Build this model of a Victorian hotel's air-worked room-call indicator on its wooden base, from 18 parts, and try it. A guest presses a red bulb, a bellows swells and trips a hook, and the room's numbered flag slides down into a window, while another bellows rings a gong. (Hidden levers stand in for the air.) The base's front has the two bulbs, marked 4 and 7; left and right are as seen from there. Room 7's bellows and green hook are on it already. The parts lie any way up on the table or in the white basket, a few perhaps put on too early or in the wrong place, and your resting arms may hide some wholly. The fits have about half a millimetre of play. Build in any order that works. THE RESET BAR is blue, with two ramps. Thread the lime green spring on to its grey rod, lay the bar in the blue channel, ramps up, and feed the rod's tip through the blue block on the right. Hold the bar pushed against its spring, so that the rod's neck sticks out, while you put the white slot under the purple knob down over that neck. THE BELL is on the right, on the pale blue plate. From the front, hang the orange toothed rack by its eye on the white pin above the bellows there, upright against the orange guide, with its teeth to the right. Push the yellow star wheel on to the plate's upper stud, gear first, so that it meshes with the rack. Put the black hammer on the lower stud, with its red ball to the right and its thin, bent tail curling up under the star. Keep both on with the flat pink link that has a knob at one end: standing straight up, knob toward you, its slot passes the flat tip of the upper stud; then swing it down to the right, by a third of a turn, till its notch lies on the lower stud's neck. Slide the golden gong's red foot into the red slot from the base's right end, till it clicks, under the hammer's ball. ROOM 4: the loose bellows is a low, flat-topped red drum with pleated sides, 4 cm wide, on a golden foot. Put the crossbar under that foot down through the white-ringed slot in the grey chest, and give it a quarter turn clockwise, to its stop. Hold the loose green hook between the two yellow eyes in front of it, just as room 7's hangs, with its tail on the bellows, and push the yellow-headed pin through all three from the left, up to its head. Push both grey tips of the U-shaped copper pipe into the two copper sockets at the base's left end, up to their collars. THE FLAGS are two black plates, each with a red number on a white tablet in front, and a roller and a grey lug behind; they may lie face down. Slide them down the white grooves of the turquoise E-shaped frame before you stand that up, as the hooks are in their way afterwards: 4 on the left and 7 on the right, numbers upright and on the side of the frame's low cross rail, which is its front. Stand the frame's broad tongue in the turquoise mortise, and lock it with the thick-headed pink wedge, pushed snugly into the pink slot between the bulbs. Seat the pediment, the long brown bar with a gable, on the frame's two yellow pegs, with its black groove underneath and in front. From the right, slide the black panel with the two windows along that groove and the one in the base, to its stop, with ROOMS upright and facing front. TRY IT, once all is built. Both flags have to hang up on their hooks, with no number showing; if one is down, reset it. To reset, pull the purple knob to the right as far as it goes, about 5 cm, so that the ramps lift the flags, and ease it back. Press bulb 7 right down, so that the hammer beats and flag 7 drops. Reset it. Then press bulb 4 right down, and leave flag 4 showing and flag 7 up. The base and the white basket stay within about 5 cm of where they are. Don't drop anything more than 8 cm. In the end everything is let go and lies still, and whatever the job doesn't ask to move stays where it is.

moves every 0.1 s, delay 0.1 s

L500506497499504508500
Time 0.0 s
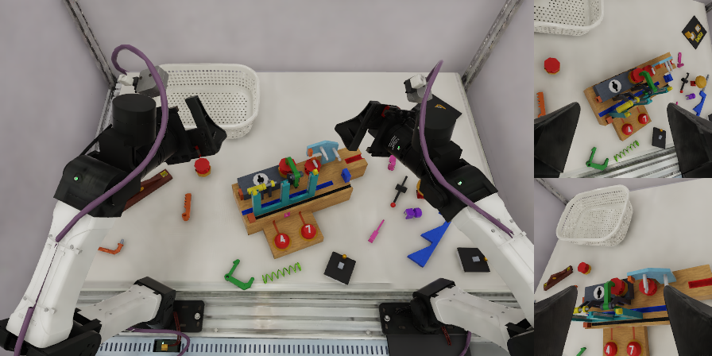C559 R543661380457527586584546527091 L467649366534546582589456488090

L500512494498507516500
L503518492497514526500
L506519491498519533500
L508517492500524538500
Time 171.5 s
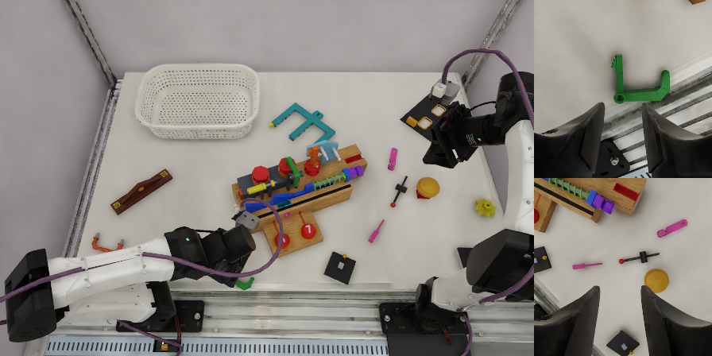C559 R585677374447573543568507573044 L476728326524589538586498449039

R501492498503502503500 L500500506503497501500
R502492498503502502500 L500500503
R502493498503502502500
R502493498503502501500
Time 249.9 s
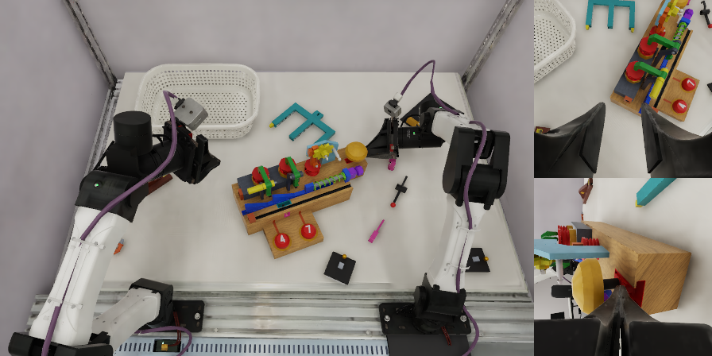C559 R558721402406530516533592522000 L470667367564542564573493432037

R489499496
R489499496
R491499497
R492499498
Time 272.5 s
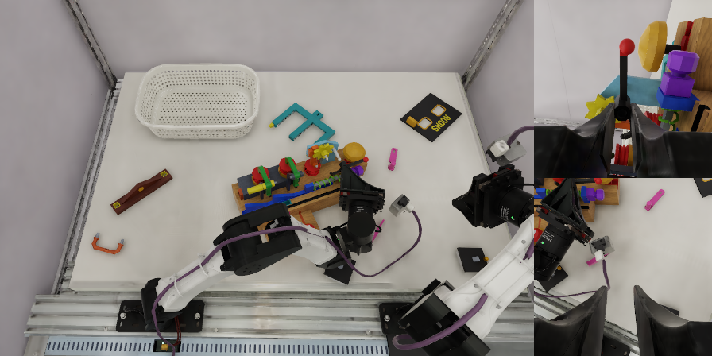C559 R592672344466557575592503539029 L548707382515494599512599504016

L499501503
L498501502
hold
L499502499
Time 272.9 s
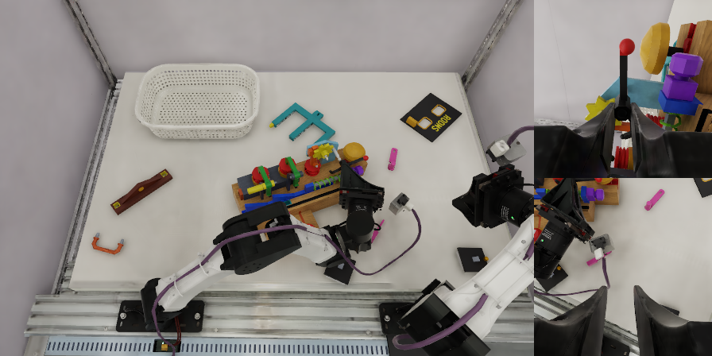C559 R592672344466557575592503539029 L548706383515493599513599505016

L499503499
L499503499
L499503499
L500503499
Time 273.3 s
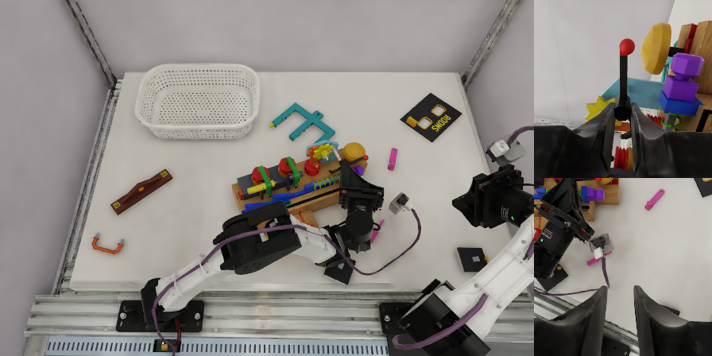C559 R592672344466557575592504539029 L548706383516493599513599505016

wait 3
L500502499
L499502499
hold
hold
L499500501
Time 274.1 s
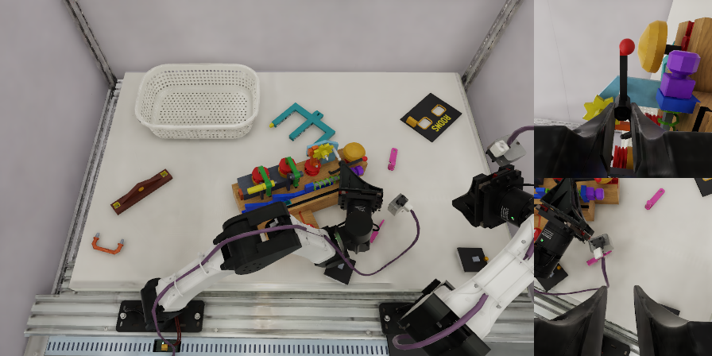C559 R592672344466557575592504539029 L548707383516493599512599505016

hold
L499500502
L499500503
L498500504
L498500505
L498500506
L498499505
L499499504
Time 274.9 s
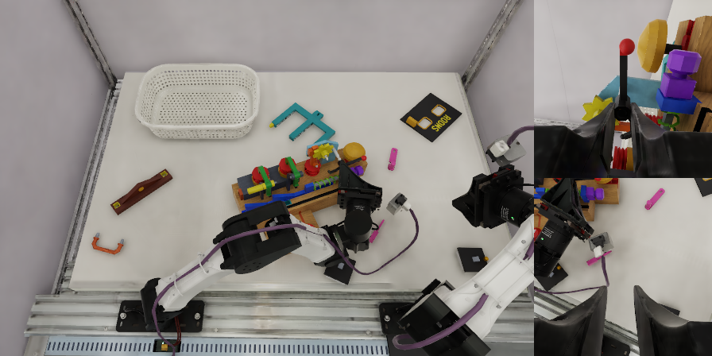C559 R592672344466557575592504539029 L547707384515493599512599505016

L499499502
hold
L500499502
L500498502
L500498502
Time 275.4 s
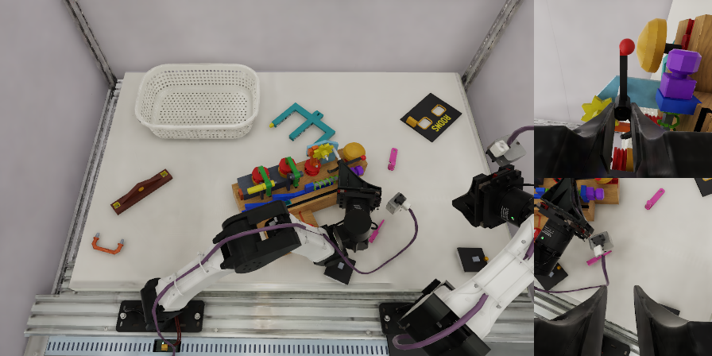C559 R592672344466557575592504539029 L547707384516493599512599505016

L500498502
L500498501
L500498501
hold
hold
L499498501
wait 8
L501500499
L502500498
L502500498
L502500498
L501500501
L499500504
L498500506
L497500508
L496500511
L496500511
L495500513
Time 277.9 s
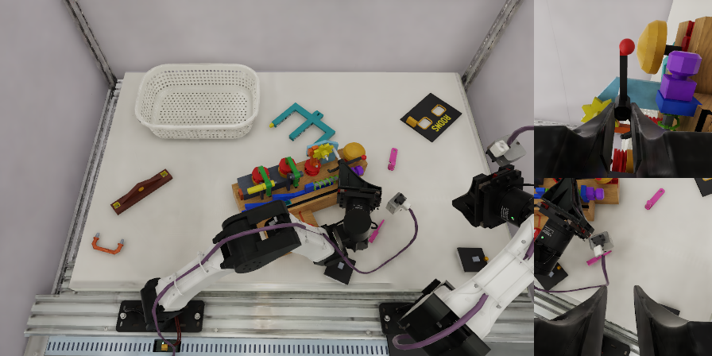C559 R592672344466557575592504539029 L547707384516493598512599505016

L494499516
L500500500
hold
L499500500
hold
L500499496
L501499492499499499490
L502498491
L503497490
L501497494
L499497498
L498497499
L499497498
L499497497
L499497497
L499497497
L499497497
L499497497
L500497497
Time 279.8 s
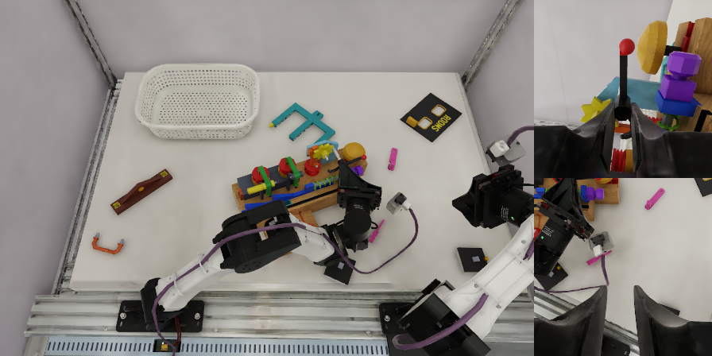C559 R592672344466557575592504539029 L547707384516493598513599505016

L499497497
L500497497
L500497498
L499497499
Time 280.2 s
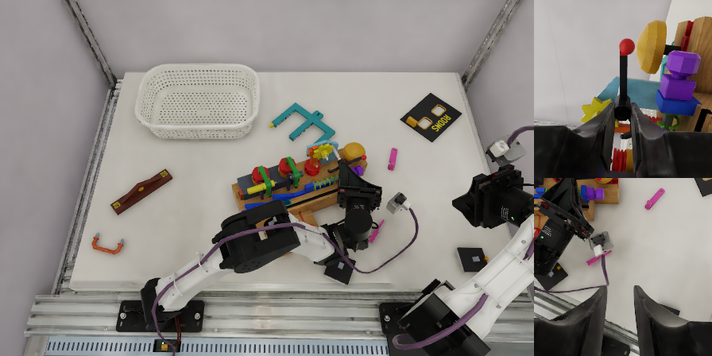C559 R592672344466557575592504539029 L547707384516494599512599504016

L499497499
L499498499
L500498499
L500498499
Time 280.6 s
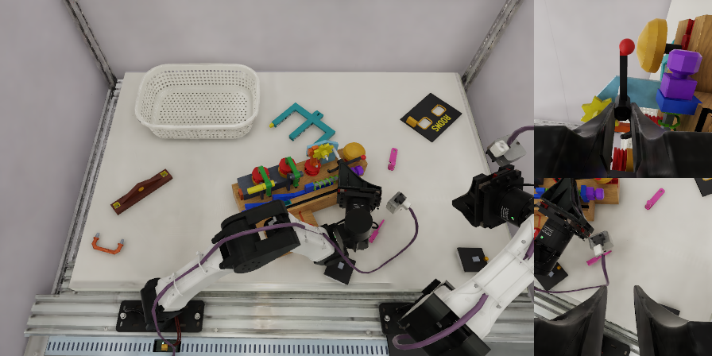C559 R592672344466557575592504539029 L547707384515494599512599504016

L500498500
L500498500
L500498500
L500498500
L500498500
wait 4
L501498500
L502497500
L502498500
L502498500
L501498501
L501498502
L500498503
L500498504
L500498504
L500498504
L501498503
L501498503
L501499503
L501499503
L501499503
L501499503
L501499503
L501499502
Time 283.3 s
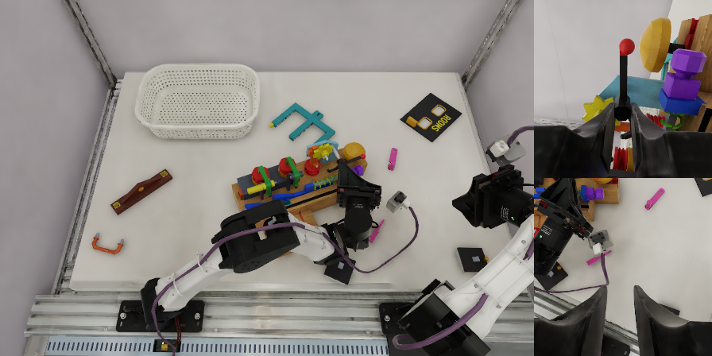C559 R592672344466557575592504539029 L547707384515494599513599504016

hold
hold
hold
L500499503
L499499505
